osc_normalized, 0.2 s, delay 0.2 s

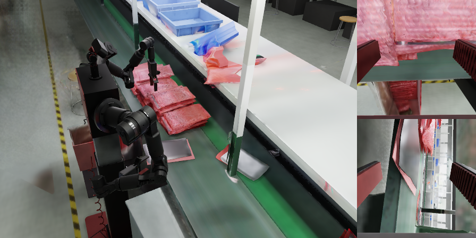R 134 -158 38, 84 53 -14, 12 7 99, 85. L 381 452 176, 2 -3 -100, -2 -100 3, 86. Camera -217 -1515 1303, 31 77 -56, 93 -37 0

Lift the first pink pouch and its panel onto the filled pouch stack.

[0.042, 0.026, -0.058, 0.031, -0.051, 0.000, -0.63, 0.000, 0.000, 0.000, 0.000, 0.000, 0.000, -1.00]
